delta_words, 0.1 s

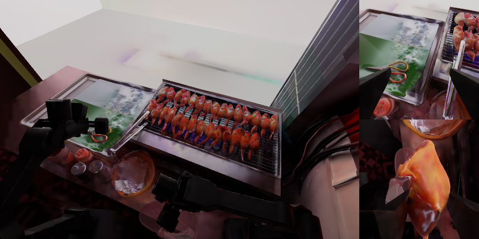R -19 658 139, -27 95 15, 48 0 88, 43. L -360 530 418, 5 64 76, 100 1 -7, 86. Camera 914, 0 78 63, 100 0 0

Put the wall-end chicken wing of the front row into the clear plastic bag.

R left 13 down 41 away 4 tipaway 0 close 6 L right 0 open 1
